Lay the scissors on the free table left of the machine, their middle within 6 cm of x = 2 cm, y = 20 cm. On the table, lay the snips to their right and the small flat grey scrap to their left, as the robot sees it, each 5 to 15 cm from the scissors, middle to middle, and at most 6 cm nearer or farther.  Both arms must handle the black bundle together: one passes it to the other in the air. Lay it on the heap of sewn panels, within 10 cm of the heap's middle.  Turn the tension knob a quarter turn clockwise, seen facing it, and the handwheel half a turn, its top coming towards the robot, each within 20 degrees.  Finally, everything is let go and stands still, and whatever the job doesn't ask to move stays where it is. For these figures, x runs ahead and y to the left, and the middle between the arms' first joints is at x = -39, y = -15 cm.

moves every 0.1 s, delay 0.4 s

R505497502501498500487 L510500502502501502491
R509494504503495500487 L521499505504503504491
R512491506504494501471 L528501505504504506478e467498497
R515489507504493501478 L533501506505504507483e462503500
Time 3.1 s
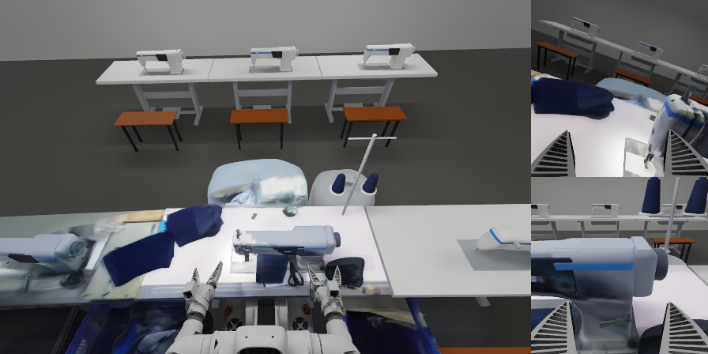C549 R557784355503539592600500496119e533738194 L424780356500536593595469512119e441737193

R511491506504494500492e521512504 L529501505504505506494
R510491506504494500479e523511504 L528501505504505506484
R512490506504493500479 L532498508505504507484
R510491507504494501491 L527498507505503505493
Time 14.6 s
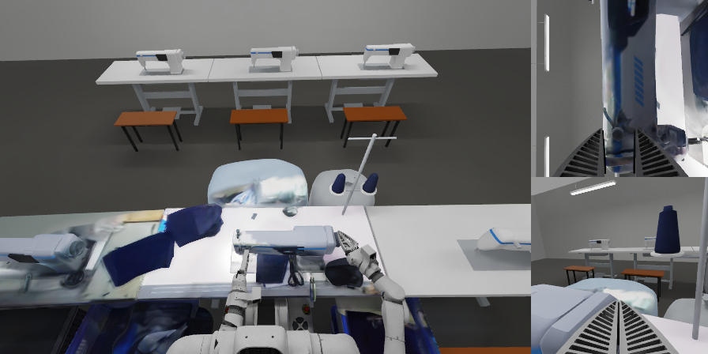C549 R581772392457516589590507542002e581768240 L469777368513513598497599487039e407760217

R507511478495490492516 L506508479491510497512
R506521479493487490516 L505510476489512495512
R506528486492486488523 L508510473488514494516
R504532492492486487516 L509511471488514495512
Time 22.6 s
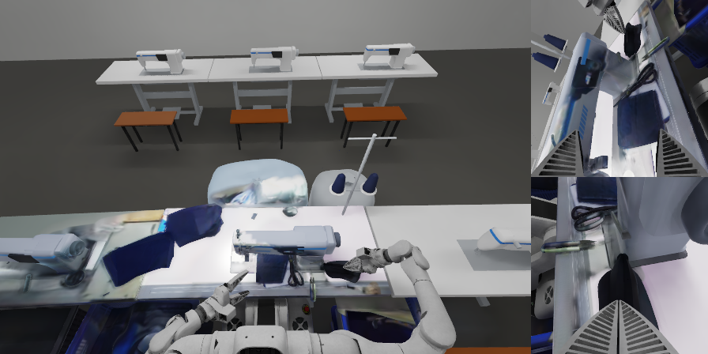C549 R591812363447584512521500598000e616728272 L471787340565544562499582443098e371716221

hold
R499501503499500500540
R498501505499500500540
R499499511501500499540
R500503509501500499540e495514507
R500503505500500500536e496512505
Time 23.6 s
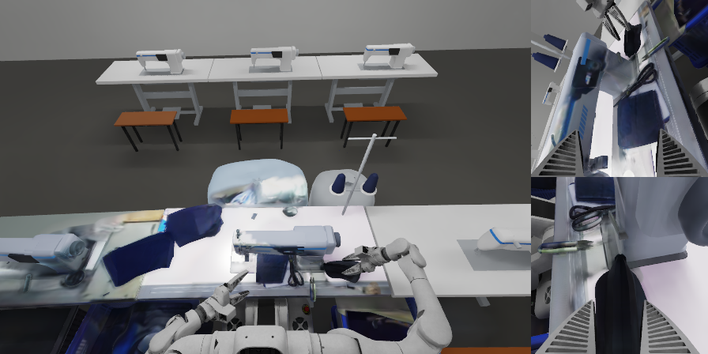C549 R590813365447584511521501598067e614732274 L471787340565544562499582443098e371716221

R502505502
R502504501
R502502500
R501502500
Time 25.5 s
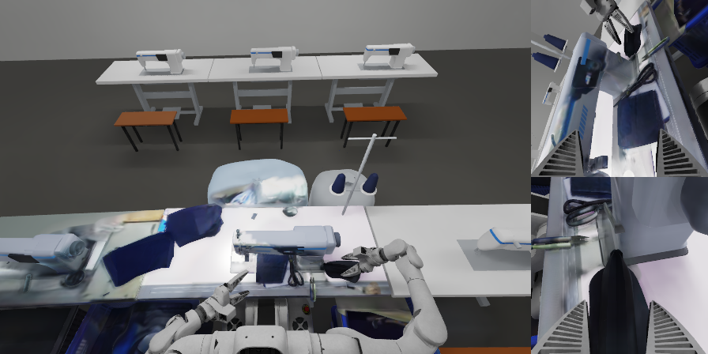C549 R590818366447584511521500598078e613735276 L471787340565544562499582443098e371716221

R500505501500500500495
R499505501
R499503501
R499503501
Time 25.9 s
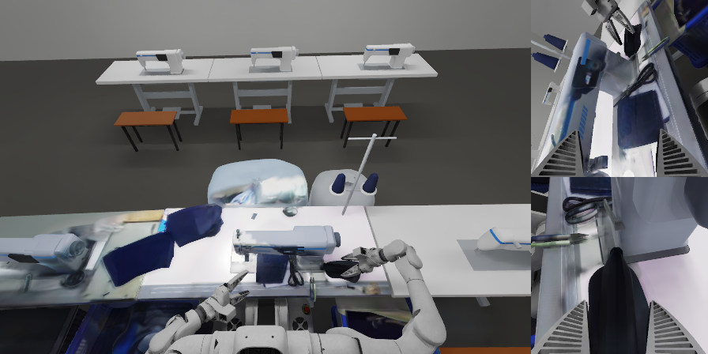C549 R591820366447584511520500598078e613736276 L471787340565544562499582443098e371716221

R499504501
R499504500e501498501
R499504500e501497501
R500502503
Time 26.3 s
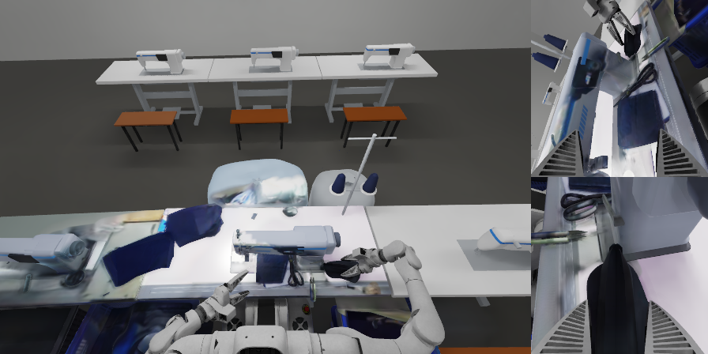C549 R591821366448584511520500598074e612737276 L471787340565544562499582443098e371716221

R499503503
R499504502
R499503501
R499504501
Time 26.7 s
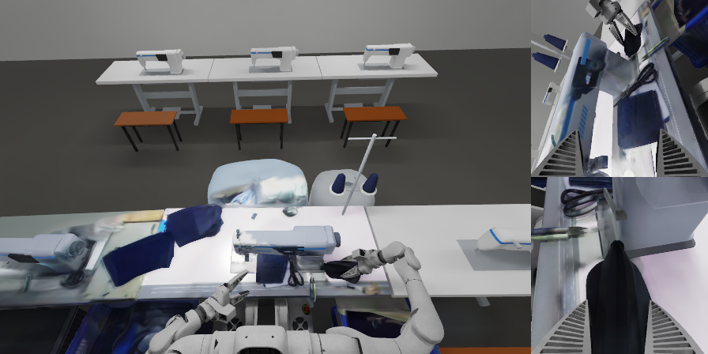C549 R591824366448585511520500598074e612738277 L471787340565544562499582443098e371716221

R500506500
R500500500
R500500500
R500500500
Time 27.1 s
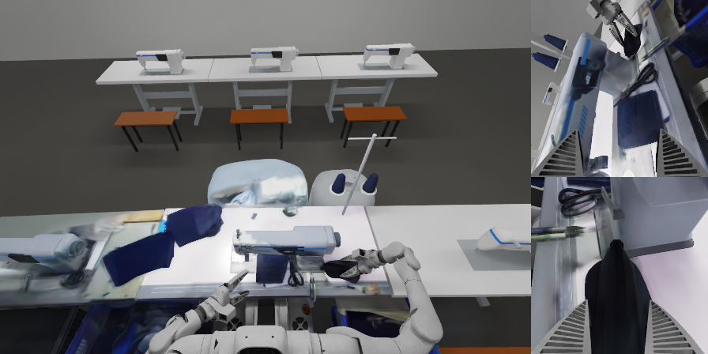C549 R591824367447584511520500598074e612738277 L471787340565544562499582443098e371716221

hold
R500500500500500500460
R501500500500500500460
R501501501500500500460
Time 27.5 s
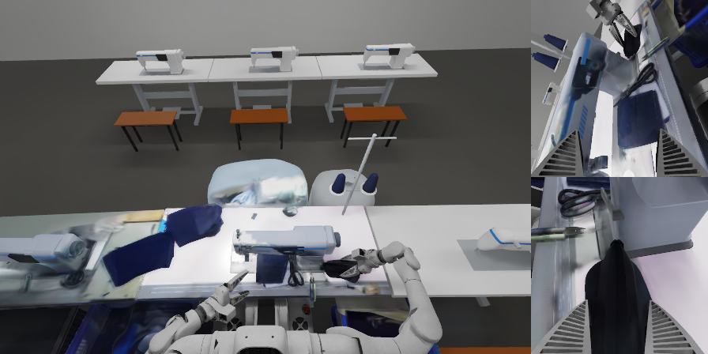C549 R590824367447584511520499598074e612739277 L471787340565544562499582443098e371716221

R501501500500501500465
R500502498500500500470
R500502498499500500470
R500502498499500500471
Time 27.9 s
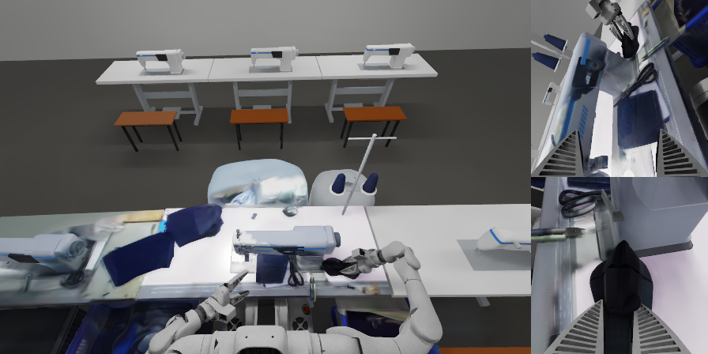C549 R591824367447584511520499598033e612738277 L471787340565544562499582443098e371716221

R500502498
R500502498
R500501498
R500501498
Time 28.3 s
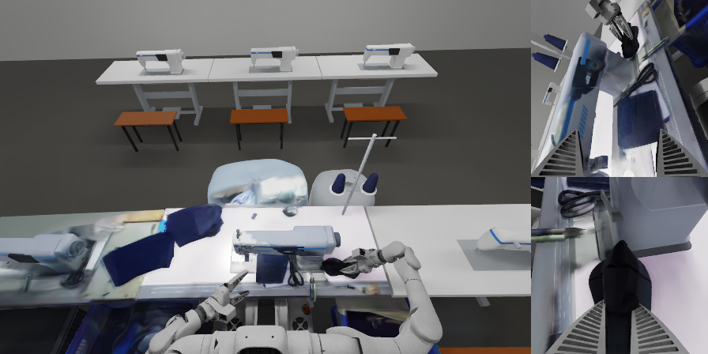C549 R591824367447584512520499598030e612738277 L471787340565544562499582443098e371716221

R500500498
R500498498
R500489499
R499481499
R502474494
R506471488
R506484489
